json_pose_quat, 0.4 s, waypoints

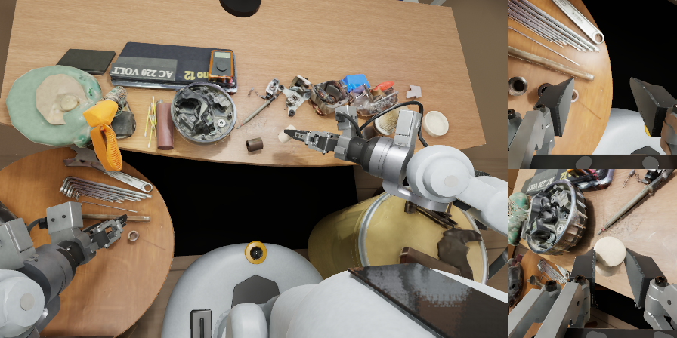R 389 -21 105, 47 62 -62, 21 -77 -61, 26. L 215 356 20, 44 -25 -86, 22 -90 37, 54. Camera 149 201 705, 25 -21 -95, -5 -98 20
{"right": {"position": [0.389, -0.021, 0.105], "rotation": [0.341, -0.901, -0.017, -0.269], "gripper": 0.026}, "left": {"position": [0.215, 0.356, 0.020], "rotation": [0.163, 0.953, 0.150, 0.206], "gripper": 0.054}}

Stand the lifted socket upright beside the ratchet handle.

{"right": {"position": [0.392, 0.028, 0.124], "rotation": [0.513, -0.832, 0.096, -0.188], "gripper": 0.014}, "left": {"position": [0.234, 0.281, 0.109], "rotation": [0.234, 0.914, -0.023, 0.330], "gripper": 0.055}}
